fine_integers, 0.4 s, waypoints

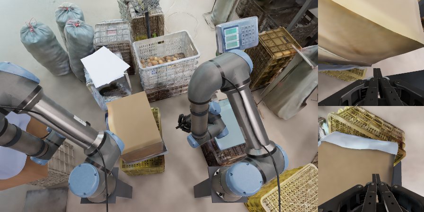R 357 -102 610, -4 58 -82, -86 -43 -27, 1. L 241 376 611, -16 -71 -69, -80 -32 51, 1. Camera -81 3 1733, 47 1 -88, -1 -100 -2
35673,-10164,61035,-22574,12689,4461,132,24147,37626,61120,20514,-11362,2848,136

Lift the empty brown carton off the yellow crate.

35166,-6224,48313,-21035,13600,4818,119,21664,36715,48328,20011,-11695,2569,142
